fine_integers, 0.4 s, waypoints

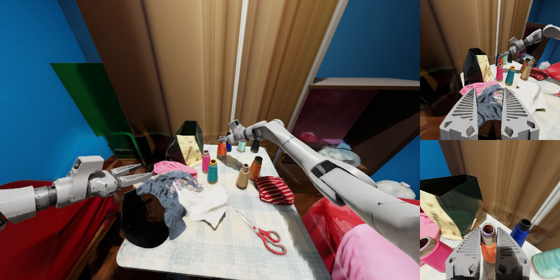R 765 -69 178, 63 50 -59, 62 -78 0, 45. L 403 313 259, 73 -50 -46, -57 -82 0, 76. Base. Camera 45 26 658, 83 -1 -56, -2 -100 0
76472,-6939,17842,-24163,-8430,-12350,4524,40269,31341,25933,23359,-7279,14269,7601,0,0,0

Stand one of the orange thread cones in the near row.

76572,-6942,18153,-24134,-8385,-12383,3888,40269,31341,25918,23377,-7265,14254,7728,0,0,-1
